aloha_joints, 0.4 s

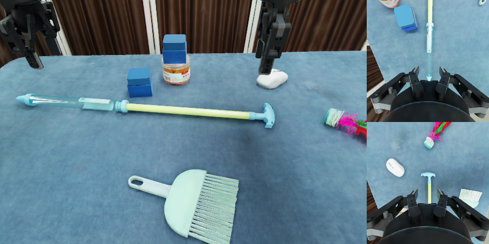R joints 7 6 5 -134 -3 141 65, 512 -146 153, 3 -2 -100, -99 10 -3, 55. L joints 13 11 -7 -128 5 139 52, 543 313 145, 1 3 -100, -100 8 0, 60. Camera 111 -12 348, 74 5 -67, 5 -100 -2
[0.233, 0.190, -0.129, -2.230, 0.089, 2.425, 0.911, 0.70, 0.120, 0.105, 0.089, -2.331, -0.054, 2.464, 1.136, 0.65]

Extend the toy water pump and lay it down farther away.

[0.246, 0.169, -0.145, -2.233, 0.033, 2.399, 0.957, 0.70, 0.115, 0.105, 0.094, -2.327, -0.020, 2.431, 1.098, 0.65]
